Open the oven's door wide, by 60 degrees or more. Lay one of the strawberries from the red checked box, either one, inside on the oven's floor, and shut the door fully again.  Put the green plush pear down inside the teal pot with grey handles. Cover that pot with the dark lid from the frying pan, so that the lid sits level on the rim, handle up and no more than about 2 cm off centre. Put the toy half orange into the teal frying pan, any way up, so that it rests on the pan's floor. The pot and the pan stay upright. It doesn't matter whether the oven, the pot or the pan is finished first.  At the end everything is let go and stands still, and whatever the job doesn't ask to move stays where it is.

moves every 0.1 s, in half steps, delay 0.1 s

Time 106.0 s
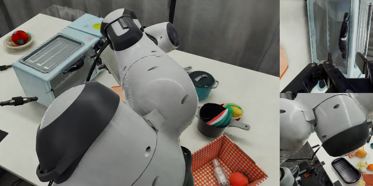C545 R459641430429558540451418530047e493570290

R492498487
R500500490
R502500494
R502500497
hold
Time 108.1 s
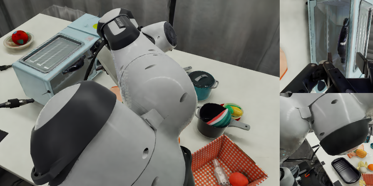C545 R457641429429559538449419529047e492568289

R427546548
R428548551
R442542544
R457536538
R471530533501500506500
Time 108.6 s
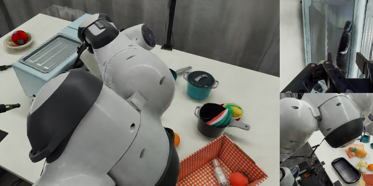C545 R443648435430561538447420529047e489570297

R479526529501500506500
R487520525
R489516522
R494514518
R497512515
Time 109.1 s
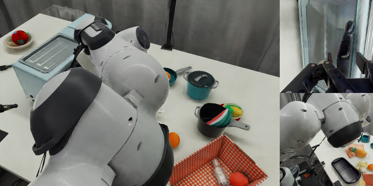C545 R440651438429560537447420529047e488573301

R498510513502502504460
R498510513502502504460
R497510510502502504460
R497510510502502504467
R497508510500500503477
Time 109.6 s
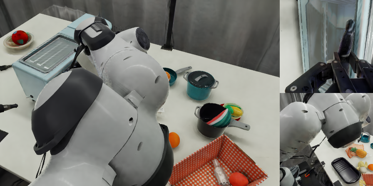C545 R440652438429560538448420529024e488574301

R497508510500500503477
R497508510502500501477
R497508510
R497508510
R497508510
R497508510
R506510505506500509490
R514512501509500514490
R528518493515500526490
R541522485522500534490
R550528480526500539490
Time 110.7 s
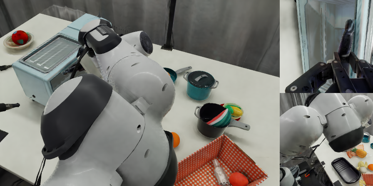C545 R441652437426555539453417528024e491577299

R553532479528500543490
R551534481528500540490
R547536483527500537490e552614464
R536532489525500531490
R528526493519500524490
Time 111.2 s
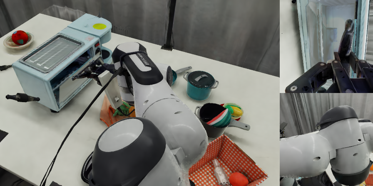C545 R450657432416531544475405518024e502593292

R510510503511500508523
R498494509505500494523
R492488514495500476537
R488484513488500462528
R492490504478498452523
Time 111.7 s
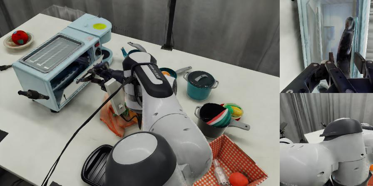C545 R451659433415525546479403514046e503598291

R499500494473498445513
R508520479470498443500
R518536466470498443500
R519552447475500449500
R519562434478500456500
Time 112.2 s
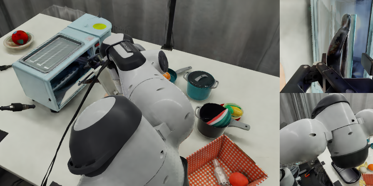C545 R450660434425552540454415526064e496583297

R508568422482500464506
R500572413483500470506
R491566411486500475505
R484562411487500478500
R484560411490498480500
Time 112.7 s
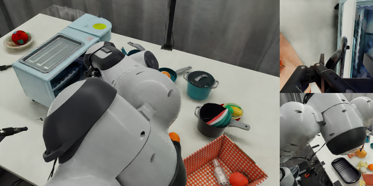C545 R450672424435568535441426533070e492574296

R485560412492498484500
R486554418494498488500
R487548423494498491500e495474479
R487540433498498493500e497480483
R487534443500496493500
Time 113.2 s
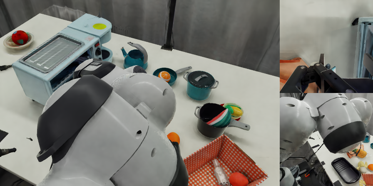C545 R447683413439573532438431537071e491571294

R501514451501496496500
R516498457
R532472459
R539452457
R549416447
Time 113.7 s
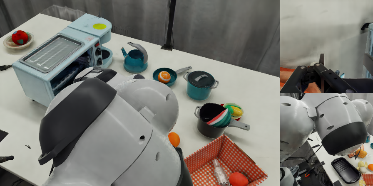C545 R450686409441574533437432537071e492570291

R556386437
R567368430498494496500
R570362422498494496500
R544404433496494495500
R516446447495494496500
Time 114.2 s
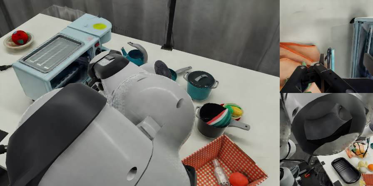C545 R464666403441573534437431536071e491561279

R491482461497494498500
R480496473498494499500
R481498479498494499500
R487496481
R492494484
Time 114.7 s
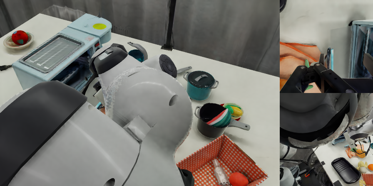C545 R465662399441574533436433537071e489556275

R498494486
R500496490
R502498494
hold
hold
